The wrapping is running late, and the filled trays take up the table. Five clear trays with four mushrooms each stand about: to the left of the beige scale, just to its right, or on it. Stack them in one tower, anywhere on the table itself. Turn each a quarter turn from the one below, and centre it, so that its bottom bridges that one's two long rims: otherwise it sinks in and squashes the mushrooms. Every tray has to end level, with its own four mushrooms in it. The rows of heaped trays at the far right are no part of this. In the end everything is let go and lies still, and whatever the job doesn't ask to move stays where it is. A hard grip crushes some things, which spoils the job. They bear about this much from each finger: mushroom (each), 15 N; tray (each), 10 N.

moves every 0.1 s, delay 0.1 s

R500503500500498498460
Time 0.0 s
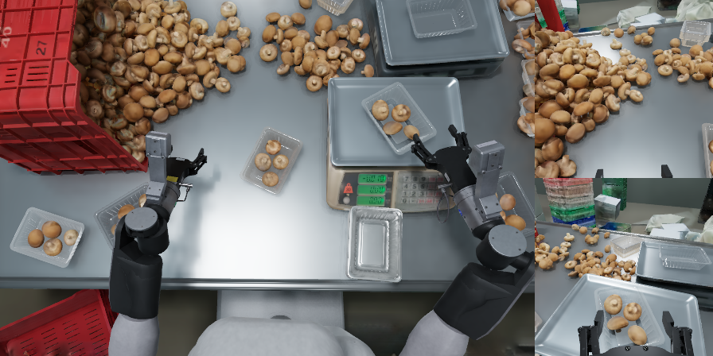C575 R580695334477529593597499525070e568721211 L442724335510557581599502486071e422718209

R500505500500495495460
R500509499500492492461
R501512499500490489480
R501514499499488488491
R501514499499487487500
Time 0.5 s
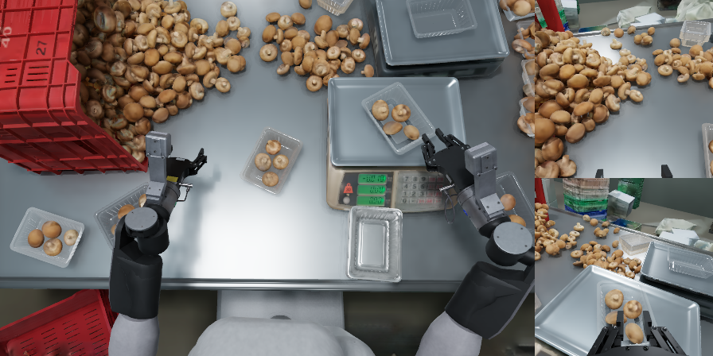C575 R579698333468531590592486537021e575719210 L442724335510557581599502486071e422718209

R501512499499487486500
R501512499499487486500
R501511499500487486500
R501511499500488487500
R501510499500487487500e535478498
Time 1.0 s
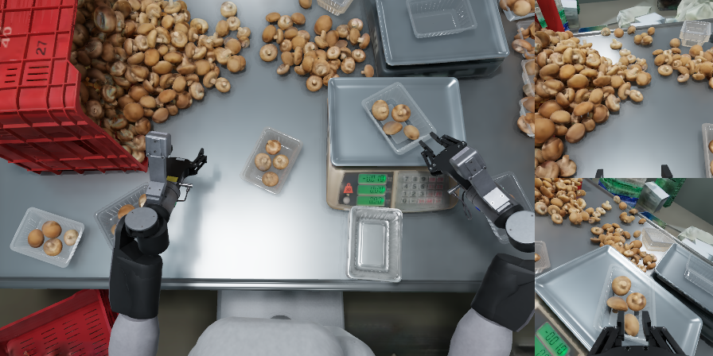C575 R579704333456540581574466557020e589712210 L442724335510557581599502486071e422718209

R501509500500487486500e538474499
R503512499499487485500
R501511498499487486500
R502509500500487487500
R501508500500487487500e529470505
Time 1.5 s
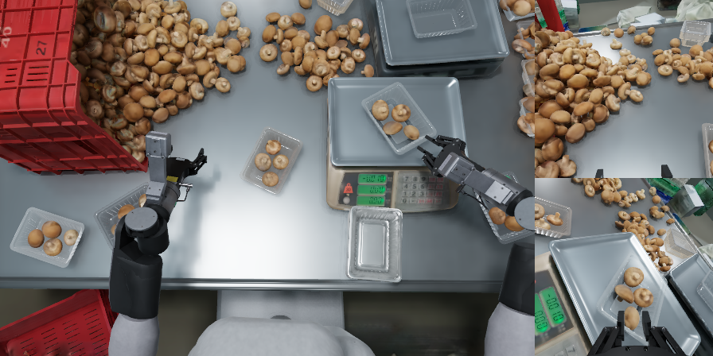C575 R579708332449551569548450572020e603702211 L442724335510557581599502486071e422718209

R501508500500487486500e531465505
R502511498500487485500
R502509499500487487500
R502507500501487487500e519470511
R502506501501487486500e520466510
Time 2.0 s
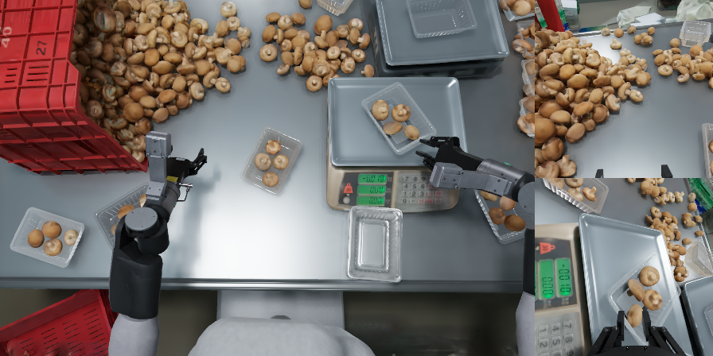C575 R579712332447562558517441579020e614690216 L442724335510557581599502486071e422718209

R503509499500487485500
R502507500501488487500
R501506501501488488500e509479512
R501505501501488488500e508478512
R503505501501489488500
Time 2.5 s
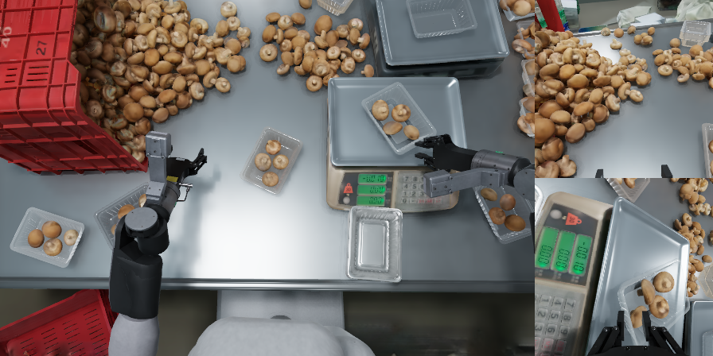C575 R579716331450573547484440578020e620678222 L442724335510557581599502486071e422718209

R501504501501490489500
R500503502502491491500e502491510
R499502502502493494500e503489508
R502502501500495494500
R501501501500497497500
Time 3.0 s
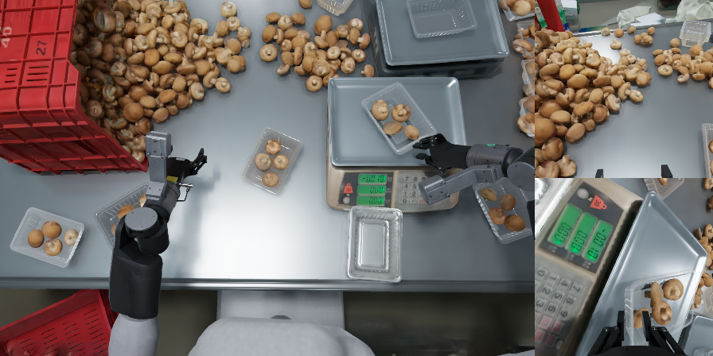C575 R579719331456580540462443573020e621673226 L442724335510557581599502486071e422718209

R499499501e501497501
hold
hold
hold
hold
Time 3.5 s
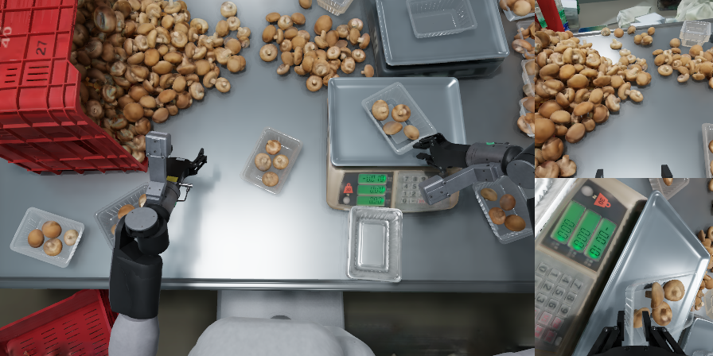C575 R579719332457581540460443572020e621673227 L442724335510557581599502486071e422718209

R498505503
R497509506
R493514509
R492517511e495506511
R491518511e496504510
R494516510
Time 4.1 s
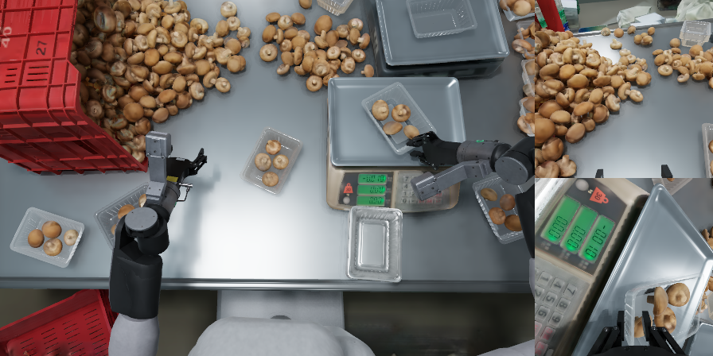C575 R577725335457581540460443572020e619676230 L442724335510557581599502486071e422718209

R494511508
R495508505
R497504503
R498502501
R499500500500500499487
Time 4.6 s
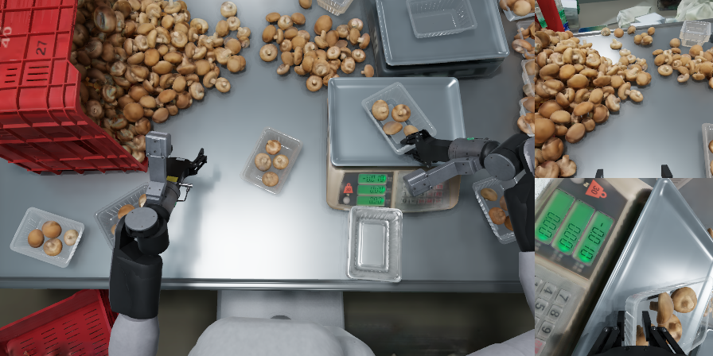C575 R576729338457581540460443572020e618678233 L442724335510557581599502486071e422718209

R499501500500500499487
R499501500500499500493
hold
hold
hold
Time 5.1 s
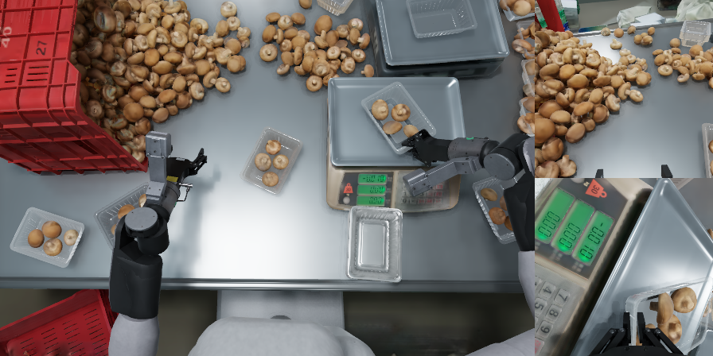C575 R576729338457581540459443571007e618678234 L442724335510557581599502486071e422718209

R499496499
R499491499
R499481500e505487501
R499473501e506484501
R498469502502499499500
R496469501
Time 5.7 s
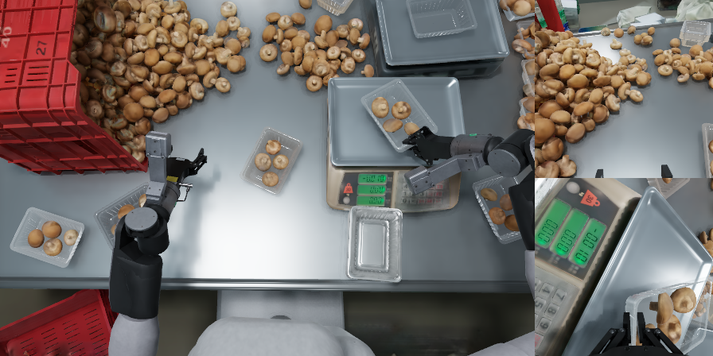C575 R574722337457581539459444572007e619675234 L442724335510557581599502486071e422718209

R496474501501499500500
R498478502
R499487502e503489502
R500493502e503490500
R503497501
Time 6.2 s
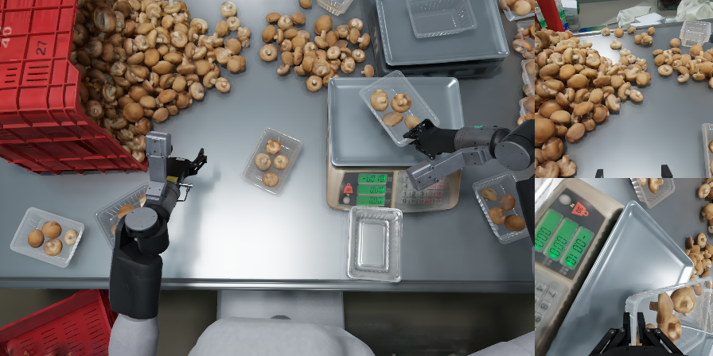C575 R572714337456581539458443571007e620672235 L442724335510557581599502486071e422718209

R501497501
R501498501
R501498501
R501498501
hold
hold
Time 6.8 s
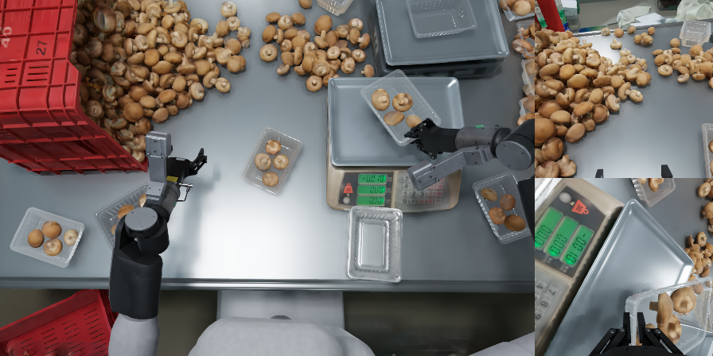C575 R572713338456581539458443571007e620671235 L442724335510557581599502486071e422718209

hold
R494500499500497500500 L495501497500499497460
R488500498500495500500 L490503494500497495460
R478502496500493500500 L483505489499494492462
R472503495500492500500e498499508 L480507485498493489481
R466504494500490500500e497498511 L474508483498491488492e506497476
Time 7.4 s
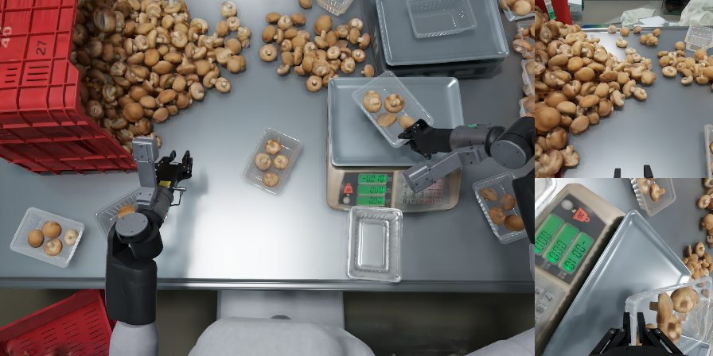C575 R567713337454581536453443568007e619672237 L438725332511557582599493491024e424718204

R465503494500489500500 L471508481498490488500e506496476
R463503494500489500500 L468509480498489490500
R463503494500490500500 L469508481498489490500
R463503494500490500500 L471508481497490490500
R463504494500490500500e493499515 L470507481497489491500e506497486
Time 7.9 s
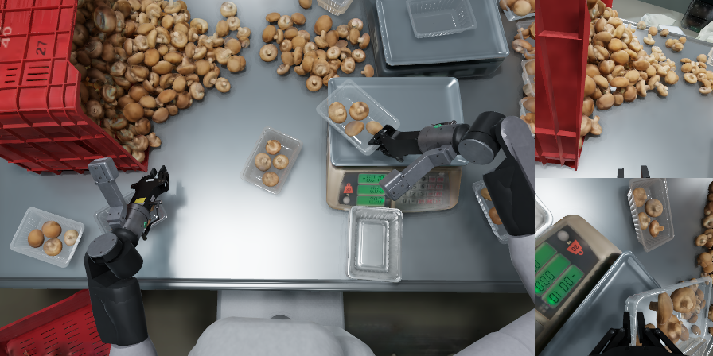C575 R550715334448581527442443558007e616674244 L424729323509558581596473509020e429717194

R463503493500490501500e494496516 L469506482498489492500e502495486
R464502494501490500500 L468506482497490494500
R463503494501491500500 L468505482497489494500
R462505493500491500500 L468504482498489494500e502497491
R464507493500492500500e489499517 L469502482498490494500e495495490
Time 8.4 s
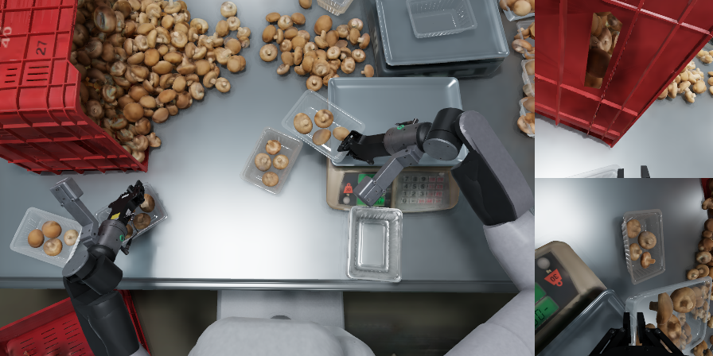C575 R532717331444581519433443548007e611675251 L409731314502560580588460527020e434716190

R465509493500492500500e490497517 L467504481497490495500
R469513494500493499500 L467503482498490496500
R469515494500494500500 L468503483498490495500e496497494
R472518493499495501500 L468503483498491495500e490495492
R475520493499495500500e490503510 L466504481497491497500
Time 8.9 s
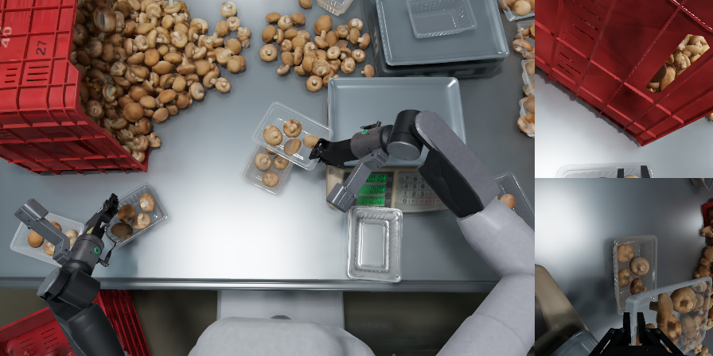C575 R517722328442581513428443540007e605676258 L394732305495563578577453543020e433715187

R480519494499496500500e493500508 L468504480498491497500
R485516496 L470503482499491497500e491493489
R489514497500498500500 L470505481498491497500e485490485
R490514496 L468506479497492498500
R492512497 L468506480498492497500
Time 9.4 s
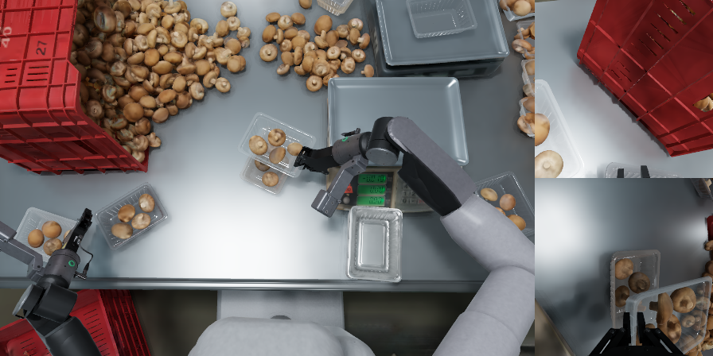C575 R509730326442581510427442537007e602678261 L378734296488565575566450555020e429712183

R493511497 L469506480498491497500e487489488
R495510497500499500500 L469506481499491497500e483486484
R496509497 L469508479498492498500
R496508497 L470507479498492497500
R496508498e498499503 L470506480498491497500e488489490
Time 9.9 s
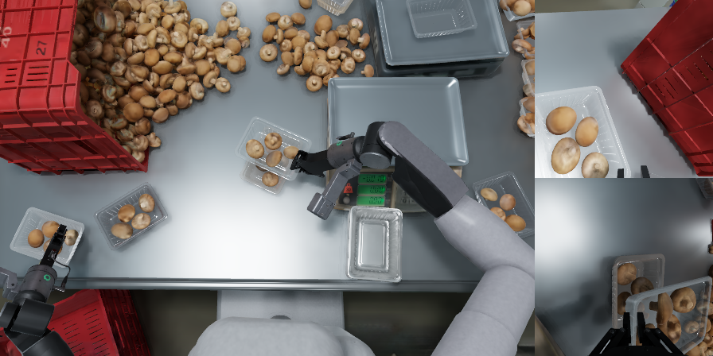C575 R507735326441581510427442536007e600680261 L363737287481568571554447565020e425708178

R497507498e498498503 L470506481499491498500e487487489
R499506499 L472508480498492498500
R499505500 L475507483498492497500
R499505499 L476505485499492498500
R498503498 L480503488500493498500e494495496
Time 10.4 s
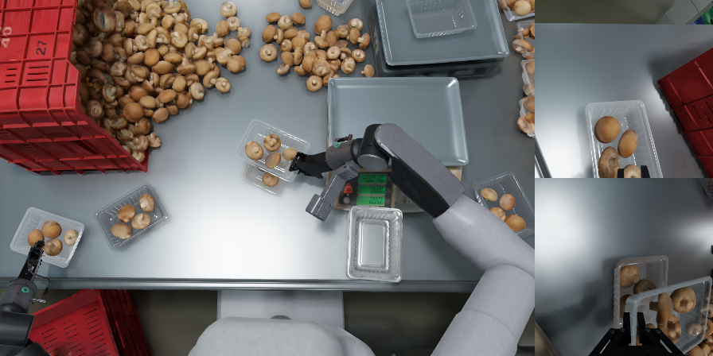C575 R507737326441580510427442536007e600680262 L350740277474571566541446574020e421705176

R498502498 L484504490500494498500e493494495
R498501498 L486504490499495499500
R498501498 L489504492499495499500
R498501498 L490502494499496499500
R498501499 L492501496
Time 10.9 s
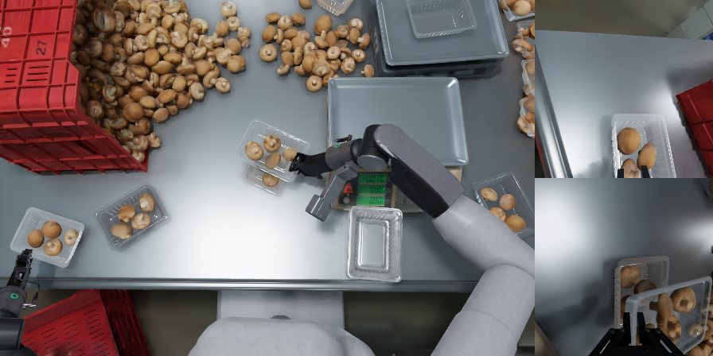C575 R506738325441580509427442536007e600680262 L343742273470572563532446578020e419704175

L492501496500497500500
L493502496500497500500
L494502496500497499500
L494502496
L495502497500498499500
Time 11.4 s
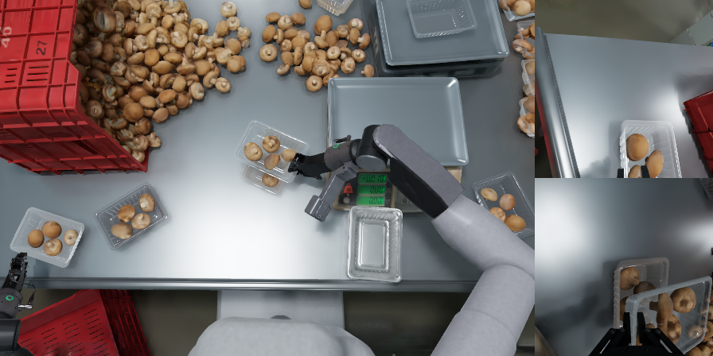C575 R506738325441581509426442536007e600680262 L340743271468572561528446579020e419704176

L495501498500498500500
L495501498
L496501498500498500500
L498500499
hold
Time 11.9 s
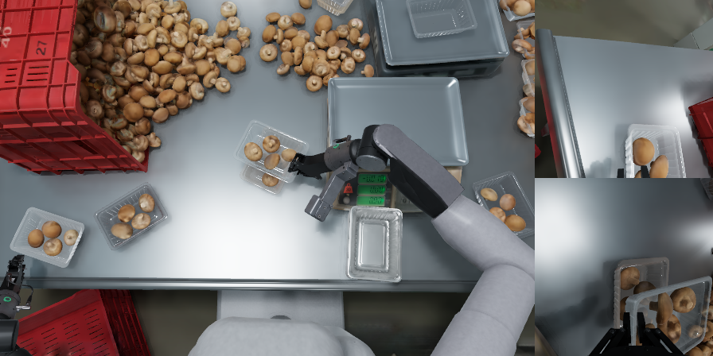C575 R506738325441581509426442536007e600680262 L338744270466573560526446580020e419705177

hold
hold
R501503499 L501504503
R501505499 L502508506
R501507499 L504515510
R502508499 L504519511
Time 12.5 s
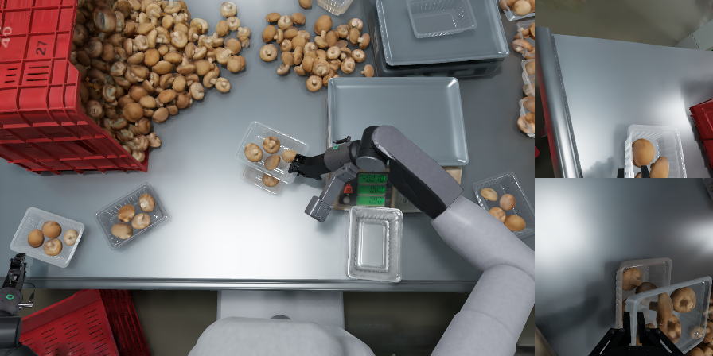C575 R506739325442581509426443536007e600680262 L338746271466572560525446580020e419705177

R501508498 L505519511
R501507499 L505518510
R501506500 L504513508
R500505499 L503510506
R499502499 L501505503
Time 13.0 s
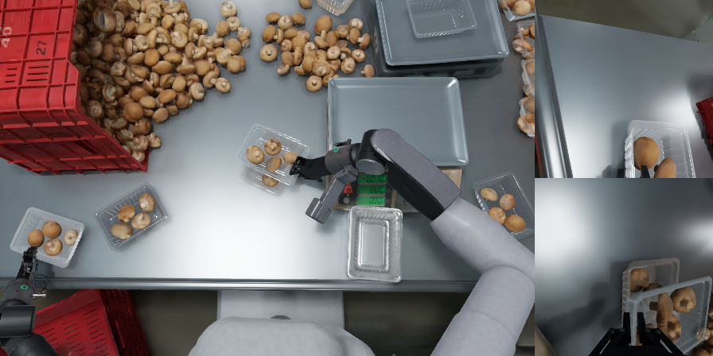C575 R507743325442581509426443536007e600681261 L340753276466572560525446580020e419707180

L501502501
R499499500500499500513 L500500500500500499487
R499499500500499500513 L500500500500500499487
R500499500500500500509 L499500500500500500493
hold
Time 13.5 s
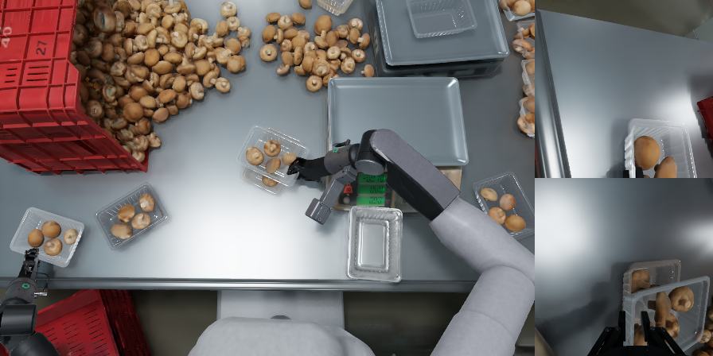C575 R507743324442581509426443535018e600682261 L340754276467573560525445580007e419708181

hold
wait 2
R503496499 L500496500
R505492498 L500491500
R509485498 L500481500
R512481497 L500475500
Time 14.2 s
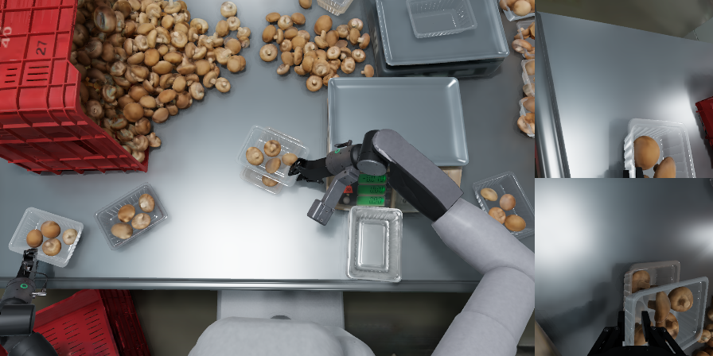C575 R508741323442581508426443536019e601681260 L340752276467573560524445580007e419707181

R513479497 L499471501
R513479496 L499470500
R510482498 L498474500
R508487499 L498480500
R504493500 L499490500
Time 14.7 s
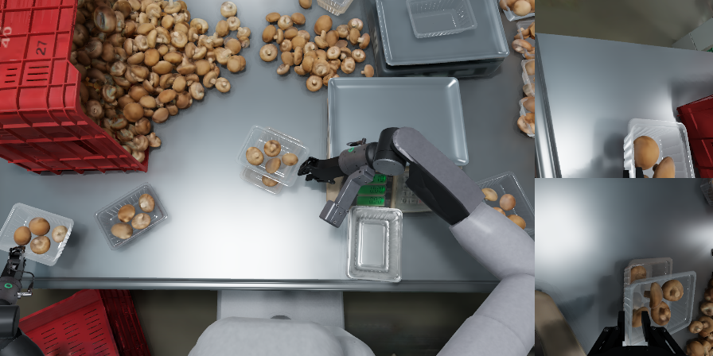C575 R513733321442581508426443536019e606677257 L340739276467573560524445580007e417707181

R501497501 L500496500
R500498501
R500498501
hold
hold
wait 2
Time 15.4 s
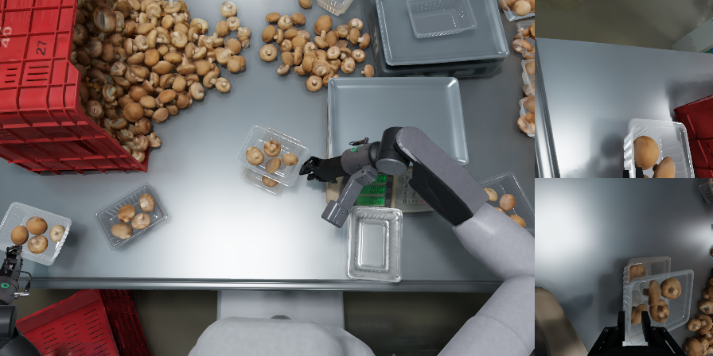C575 R514731321442581509426443536019e607676256 L340738277467573560525445580007e416706181

hold
R504497497 L506500501500502500500
R509495494 L512499503500504500500
R517491491500501499500 L521499506501506500500
R522489487 L527500508501508500500
R527487487500502499500 L532501508500509500500
R530487488 L534500509499510500500
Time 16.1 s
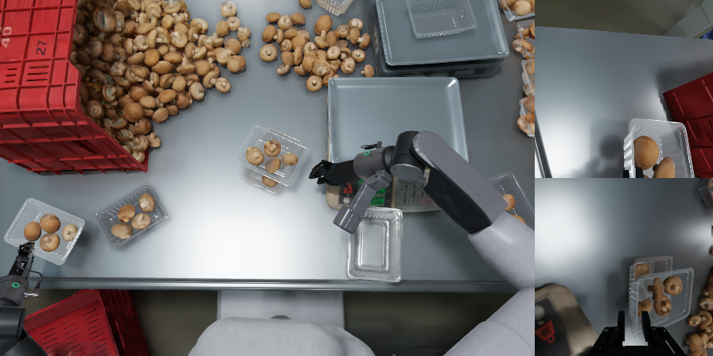C575 R521727317442581509426443536019e612672251 L349737279472572563533445577007e418706178

R533489489499502499500 L535500510500511500500
R534490490499503499500 L535501509500511500500
R534491491500503498500 L535502508500511500500
R535493491 L535501509500512499500e496489487
R535494492500502499500 L535501508500512499500e492486487
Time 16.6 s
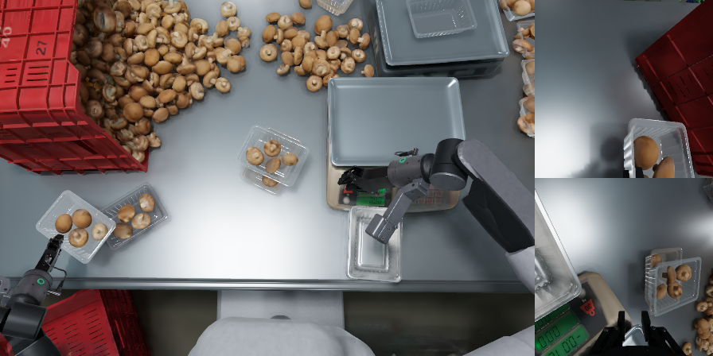C575 R537721311444582511427445539019e620664239 L367737284485572568547445569007e421704175

R535495493499504499500 L534501507499512501500
R535497493499504499500 L535501508500513500500
R536498493500503498500 L536499509500513500500
R537500493500504498500 L535500508500513500500e485485492
R536501493500505499500 L536499509500514500500e481481492
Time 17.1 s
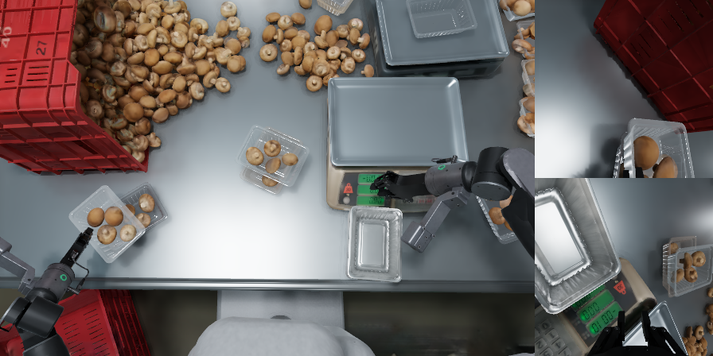C575 R555718308446583513427446543019e624657228 L384737288501572569561445557007e418700171

R536503492500505499500 L534502506499514501500
R537504492499504498500 L535500507500513500500
R537506491499505498500 L536500508500513500500e481487501
R536506492500505499500 L536499508500514500500e476484503
R537508490499505499500 L535500506499514500500
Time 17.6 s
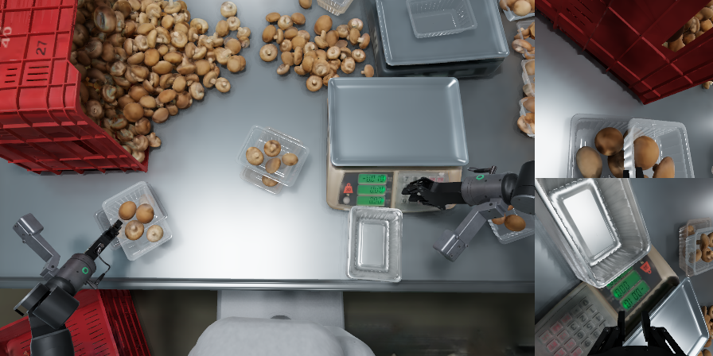C575 R573719304449584518430447548019e626650217 L402737292517572567572445541007e410694170

R536508490499506498500 L535499507500514500500
R536509489500506498500 L536498509501514500500
R535509489500506499500 L536497509500513500500e475488514
R536511489499507499500 L535497509500513500500e472486516
R535511489499507498500 L535498506500514501500
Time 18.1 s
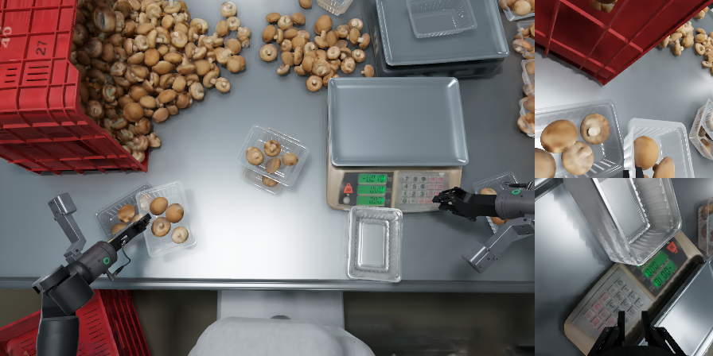C575 R590722300453585524434448554019e625643209 L420736296533572561580444523007e400690176

R535512487500507498500 L535497507500513500500
R534512487500508499500e497484490 L536496509500513500500
R534513486500509499500e497485492 L535495510501513500500e477491528
R535514486500508498500 L534495509501513500500e476489531
R534514485500509499500 L533496509500512501500
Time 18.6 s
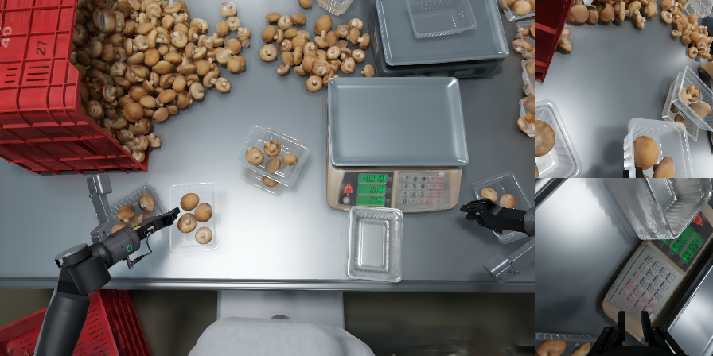C575 R607727296458585532441448562019e624638204 L438734299546572552583444504007e389687187

R533514486500509499500 L533495510500511500500
R533515485501510499500 L532493512501511500500
R532515486501510499500 L531492514501511501500
R532515485501510499500 L530491516501510501500
R531514486501511499500 L528490518501510500500
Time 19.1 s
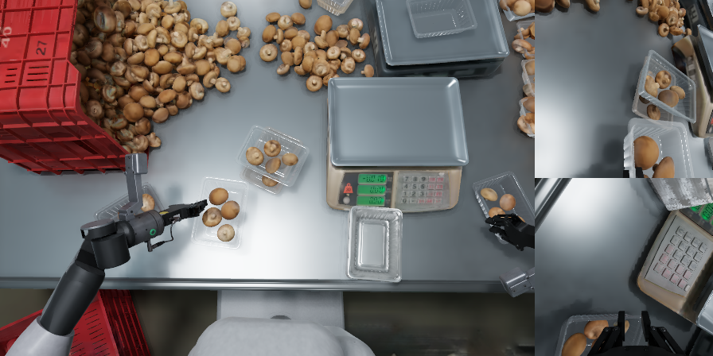C575 R623733290465585540451447569019e623635201 L455732304555572542582445488007e383686205

R529514485501511499500 L526489521501509500500e502507543
R525514486501510499500 L525488525501508500500e506508544
R521513486500508499500 L523488528501508500500
R518511488500507500500 L522489530501507500500
R515509491501506500500 L521490532501506499500
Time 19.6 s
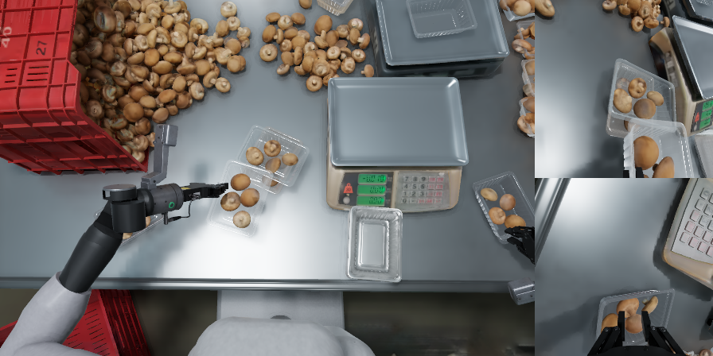C575 R636739284474584548463445575019e622634199 L468728314560573532580445475007e386690226

R513509491500505500500 L520492532501506499500e512498542
R510508492500504500500e500497504 L518494533501505500500e510492540
R508507494500504500500e500497505 L515496533501505501500
R506507494500503500500 L517497529501504500500
R505505496500503500500 L516497527500503499500e513493529
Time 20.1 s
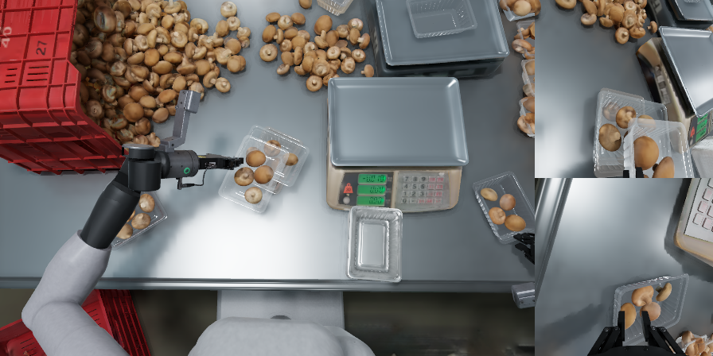C575 R642742282479583552469444577019e622633200 L477725329563573526577445466007e393691245

R505506495 L514499522e507487525
R504506495500502500500 L509500521501501501500
R504506496500503500500 L509500516
R503506496 L509500513
R502505496500501501500 L507500510500501499500e499485513
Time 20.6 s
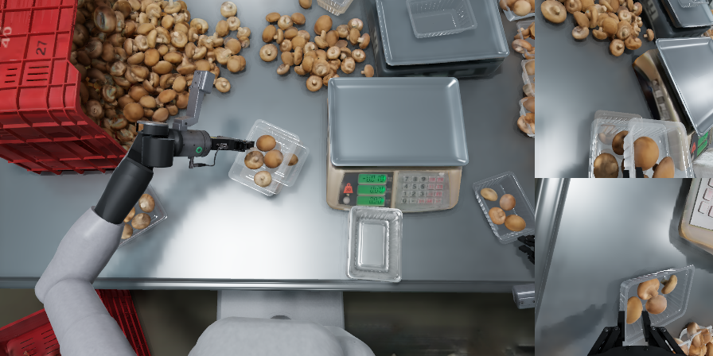C575 R645743280482582553472443578019e622633200 L482726339564573525576445464007e398689255

R501505497 L507500508e496481512
R500505497 L500501509
R499503498 L502501508
R498503498 L504501507
R498502498 L505501506e499487509
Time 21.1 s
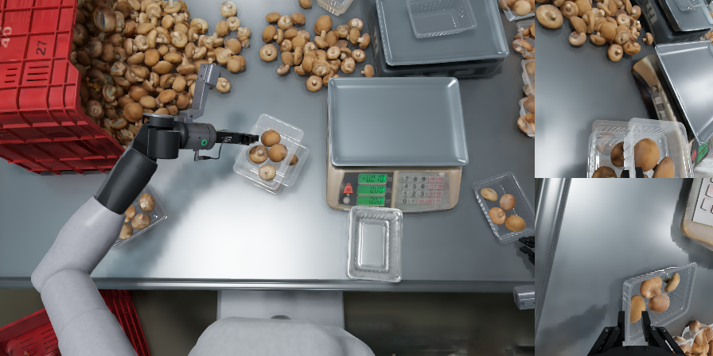C575 R645744280482582554474443578019e623633201 L485726343565572524575445463007e399685260

R498502498 L504500505e497484509
R499502499 L499501506
L500501505
L501501504
L502500503e499492504
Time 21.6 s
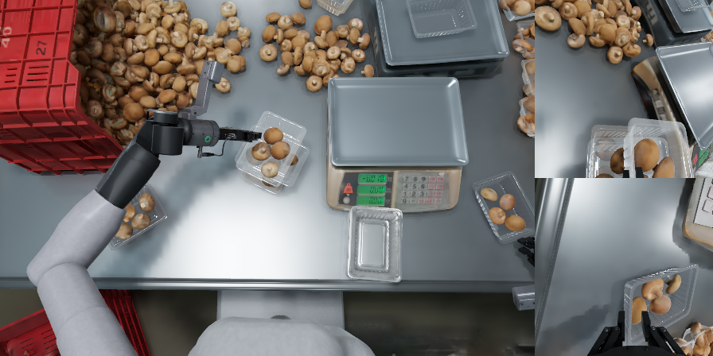C575 R645745280481582554473443578019e623633201 L487727345565572524575445463007e399681262

L501499502e498491503
L497499502
L498500502
hold
hold
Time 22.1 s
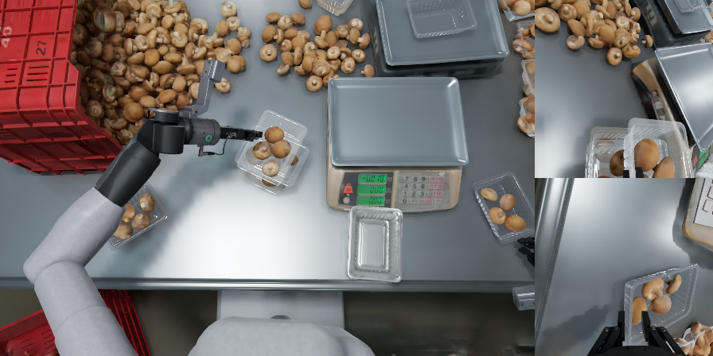C575 R645745280481582554473443578019e623634201 L487726345565572524575445463007e399679263

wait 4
R499505503500501500500 L499502501
R498509506 L498504501
R496515509 L497507501
R496518511 L497509501
R495519511 L498510501e498493502
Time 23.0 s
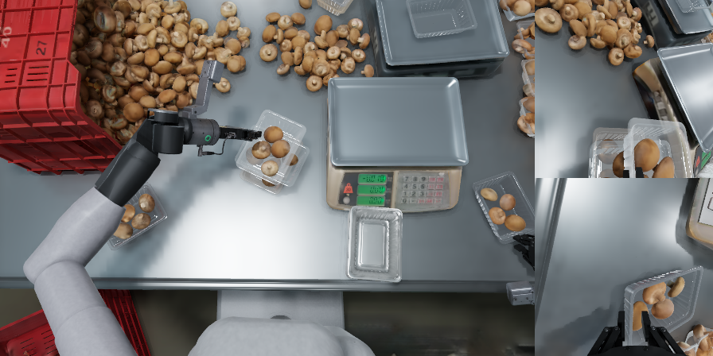C575 R644749282482582554474443578019e624636203 L486728346565572524575445463007e399679263

R496517511 L499509500e497492503
R498512508 L497507500
R498508506 L498505501
R500504503 L500503500
R500502501 L500501500
